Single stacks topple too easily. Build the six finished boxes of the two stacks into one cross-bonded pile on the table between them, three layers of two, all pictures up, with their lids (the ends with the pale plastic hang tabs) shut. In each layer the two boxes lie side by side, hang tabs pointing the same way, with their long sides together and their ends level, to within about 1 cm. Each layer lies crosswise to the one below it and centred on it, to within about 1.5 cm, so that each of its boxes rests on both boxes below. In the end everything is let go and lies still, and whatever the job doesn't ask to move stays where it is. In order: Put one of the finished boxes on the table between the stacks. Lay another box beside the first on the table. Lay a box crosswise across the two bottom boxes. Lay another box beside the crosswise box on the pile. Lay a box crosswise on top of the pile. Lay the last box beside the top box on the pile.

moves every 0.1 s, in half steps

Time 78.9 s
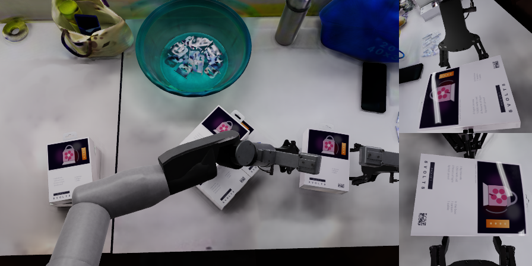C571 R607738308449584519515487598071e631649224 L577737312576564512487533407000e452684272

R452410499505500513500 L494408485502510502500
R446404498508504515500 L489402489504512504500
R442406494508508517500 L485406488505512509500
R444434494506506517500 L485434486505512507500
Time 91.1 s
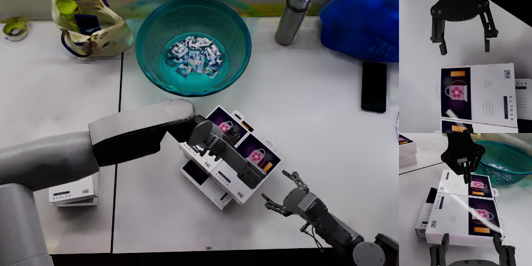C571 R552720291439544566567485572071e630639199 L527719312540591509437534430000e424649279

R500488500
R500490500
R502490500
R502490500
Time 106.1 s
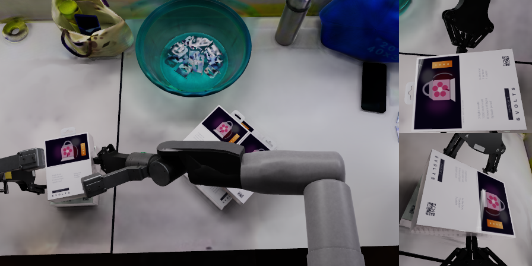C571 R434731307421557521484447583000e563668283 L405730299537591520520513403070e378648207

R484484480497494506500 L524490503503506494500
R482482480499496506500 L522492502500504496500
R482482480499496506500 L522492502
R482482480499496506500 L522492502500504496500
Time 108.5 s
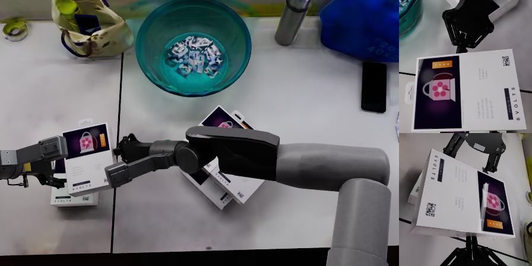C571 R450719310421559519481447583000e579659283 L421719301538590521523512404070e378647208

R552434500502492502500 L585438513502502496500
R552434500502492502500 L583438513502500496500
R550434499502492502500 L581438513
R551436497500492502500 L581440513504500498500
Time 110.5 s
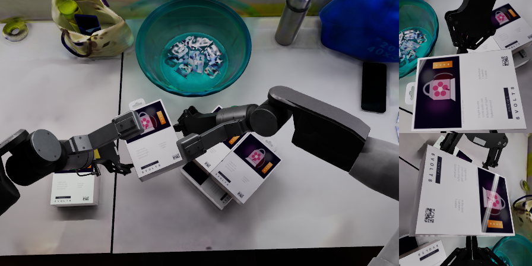C571 R490704321425565514467446578000e606644270 L462704307537588529540512409070e380641230

R510502485500488500500 L540494506504498496500
R510502485500490500500 L539494508504498496500
R508500485500490500500 L537494508504498496500
R508500483498490500500 L535494508504498496500
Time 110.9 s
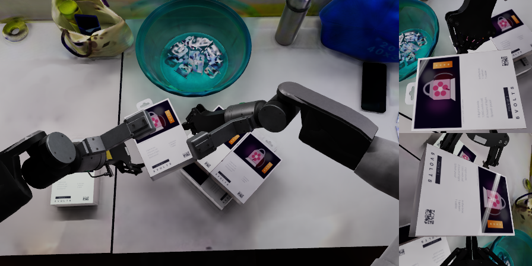C571 R495705323426567512464446577000e607644268 L468705307537588530544512411070e382641235

R508502485500490500500 L537494510506498497500e511486527
R510502485500488500500 L539494510506496497500e513482530
R510502485500488500500 L539492512506496497500
R509504487500490500500 L539492514506496497500
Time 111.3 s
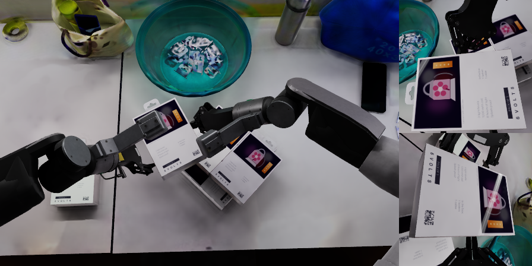C571 R499706324427568511461446575000e608644267 L473707307536588532548512413070e384639240

R508504485500490500500 L535492514506498497500
R508504485500490500500 L537490514506498497500
R509504487500490500500 L539490514507496495500
R511504487498490500500 L541490514507496495500
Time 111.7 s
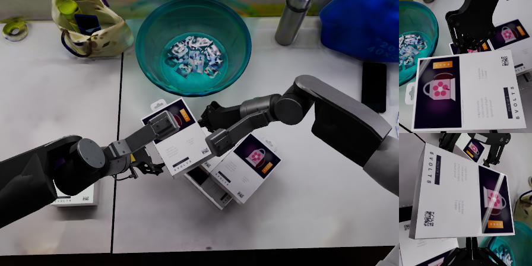C571 R504708325428569509458446573000e609644266 L479708307535587534551512415070e387639245

R511504487498490500500 L541490514507494495500e521482532
R511504489500490498500 L541490516507494495500e523478533
R506502485500490500500 L532490517506496497500
R505502486500490500500 L532490517506496497500
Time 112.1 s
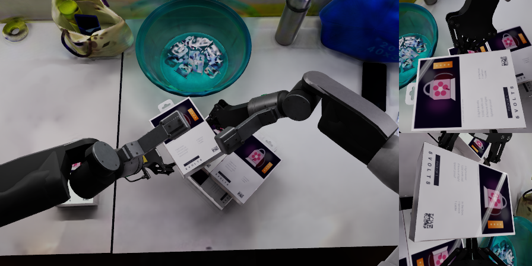C571 R509709327430571508455447572000e610644266 L484710308534587536554512417070e390637251

R507504487500490500500 L534492518506494497500
R509506487500490500500 L536492518506494497500
R511506487500490500500 L538492518507494495500
R511506489500490500500 L538490520507494495500
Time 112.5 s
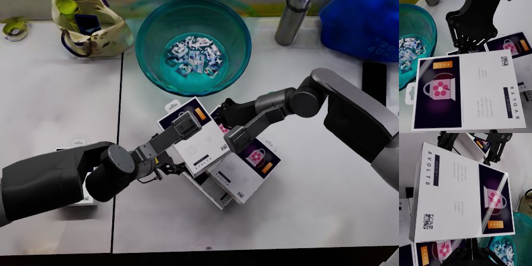C571 R514710328431572507452446569000e611644265 L490711308533587537558513419070e394637256

R505506486500492500500 L532490519506494497500
R507506487500492500500 L532488519506494497500
R509506487500490500500 L536490520507494495500
R511508489500490500500 L538490522507494495500
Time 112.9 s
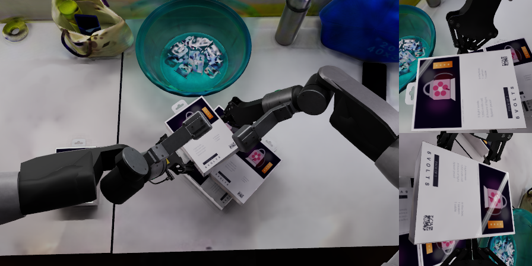C571 R518711330432573507449446567000e612644264 L495713309532586539561513422070e399637262

R511510489498490500500 L536490520507494495500
R511510489498492500500 L536488520507494495500
R507508487498492500500 L532488521506494497500
R509508487500492500500 L534490522506494497500
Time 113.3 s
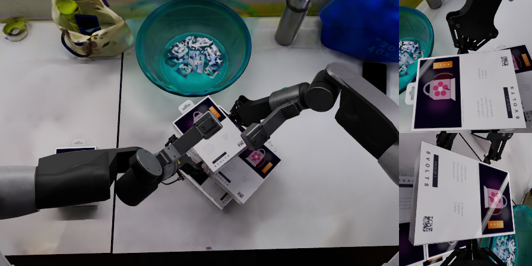C571 R523712331433574506447446565000e612644264 L500714309531586541563513424070e404638266

R511510489500492500500 L536490522507494495500
R511512489498492500500 L536490522507494495500
R511512487498492500500 L536490522507494495500
R511512487500492500500 L536490522506494497500
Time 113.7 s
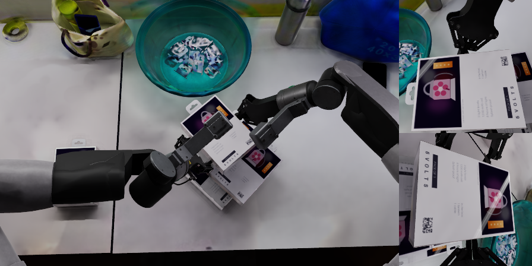C571 R528714332434575506445446564000e612645263 L506716310530585542566513426070e410639271

R509510487500492500500 L534488522504494496500
R509510489498492500500 L534486522507494495500
R511510489498492502500 L536488522507494495500
R511512489498492502500 L536490522507494495500
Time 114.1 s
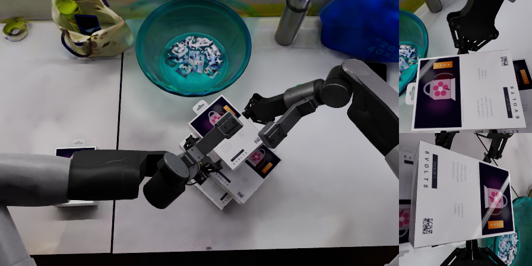C571 R533715334434575506443446562000e613645263 L511717311529585543568513428070e415640274

R513514489500492500500 L536490524507494495500
R513514489500492500500 L536490522504494496500
R509512489498492500500 L534488522504494496500
R511512489498494500500 L534488524507496495500
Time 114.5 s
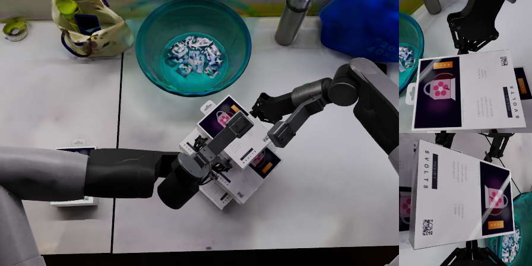C571 R538717335435576505441446560000e613645263 L517718311529585544570513429070e421641277

R509512489498494500500 L534490524507496495500
R509510489498492502500 L532488523506494497500
R507510489498492502500 L530488521506494497500
R505512488498494500500 L528488523507496495500
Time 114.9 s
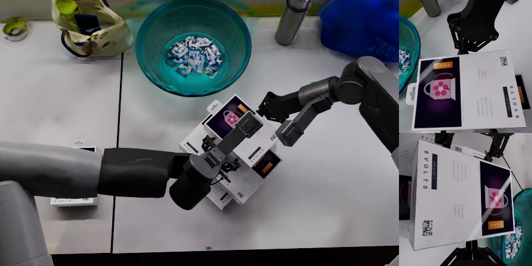C571 R542718336436576505440446559000e613646263 L521719312528585545571514431070e426642279

R503512488498494500500 L526488523504496496500
R501510488498494502500 L524486523504496496500
R501510486498494502500 L522486520505496494500
R494512483498494502500 L516490520505496494500
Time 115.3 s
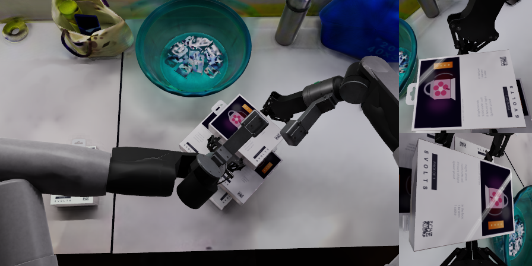C571 R545719337436577505440446559000e613646263 L525720313528585545571513431070e430644281

R490514485498494502500 L510492519506496497500
R486516484498494502500 L508494519506496497500
R486516482498494502500 L506496519504498496500
R484514482498494502500 L504496519
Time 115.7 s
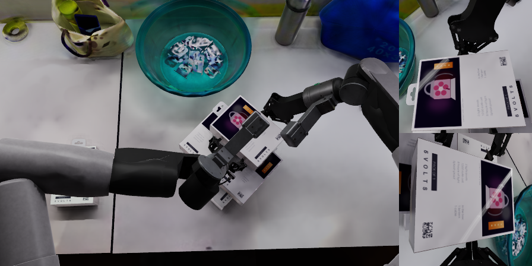C571 R546721337437577505440446559000e613647263 L525722313528584546572513431070e430645281

R484510482498494504500 L504492521506498499500
R484510482498494504500 L504492521506498499500
R484512482498494502500 L504492519506498497500
R484514482496494502500 L504494519504496496500
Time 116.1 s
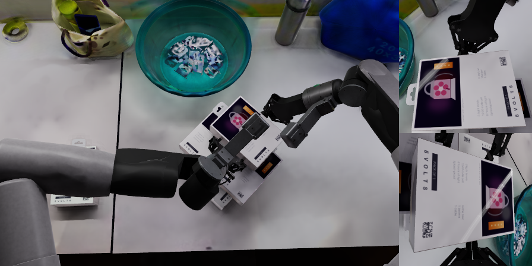C571 R546722337436577506440446559000e613647263 L525723313528584546571513431070e431645281

R482514482496494502500 L504494519504496496500
R482514482498494502500 L504496519504498496500
R484510482498494504500 L504492521504498496500
R482510482496494504500 L504492519504496496500
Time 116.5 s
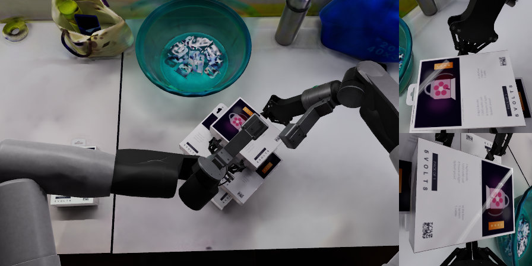C571 R546724337437577506440446559000e613648263 L525725313529584546571513431070e431646281

R482510482498494504500 L504494521504496496500
R482512482498492502500 L504496521506498499500
R484512480498492502500 L504494519506498499500
R484510480496494502500 L504490519504498496500
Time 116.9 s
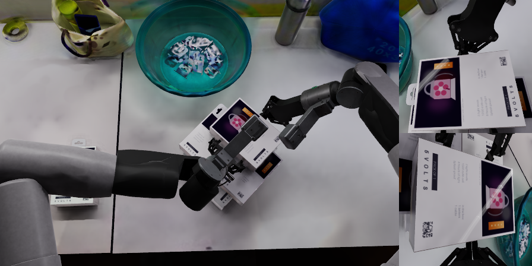C571 R546725337437577505439446558000e612649263 L525726313528584546571513431070e431647281

R484506482496494504500 L506486519504496496500
R482504484498494504500 L504486521506496497500
R484504482498494502500 L504484521506498497500
R484504482498494502500 L504484521504498496500
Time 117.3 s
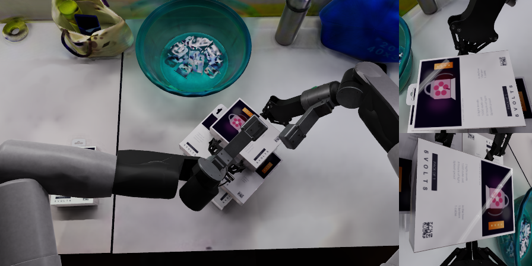C571 R546726337436577505440446559000e612649264 L525727313528584546572513431070e431647281

R482502482498494502500 L504484519
R482502482498494504500 L504484519504498498500
R482502482498494504500 L504484519504498498500
R484502482498494504500 L504484519506498497500
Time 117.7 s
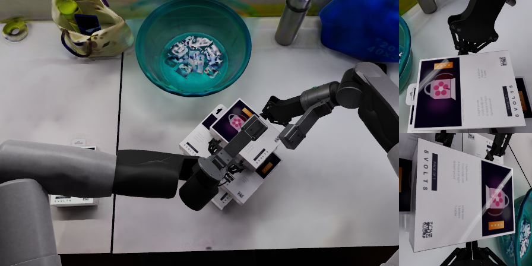C571 R545726337436577505440446559000e612649264 L525727313528584545572513431070e431647281

R484502482498494502500 L506484519506498497500
R484502482498494502500 L506484519506498497500
R484502482498494502500 L504484519504496496500
R484502482498494504500 L504484519504496496500
R487502487498496502500 L504488515504498498500
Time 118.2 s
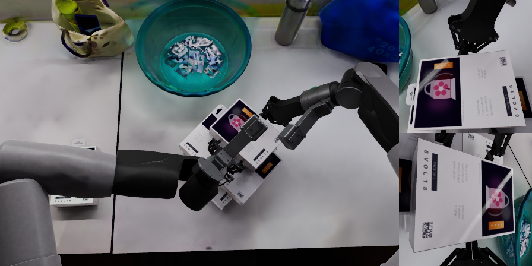C571 R545726337436577505440446559000e612649264 L525727313528584546572513431070e431647281

R493502493 L503490512502498498500
R498500500500498500500 L499492506
R504500504 L496494502500500498500
R509494509 L492488495
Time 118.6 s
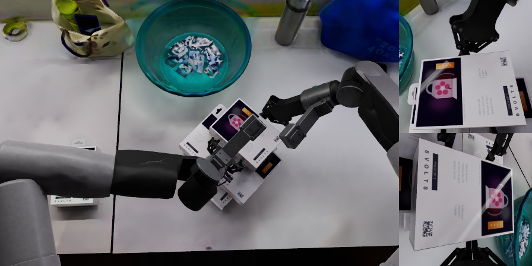C571 R546725338436577505439446558000e612649264 L524726313529584546572513432070e430647281

R513486513 L489482489
R513466513 L489460489
R511448513 L491444491
R509430513 L494426495
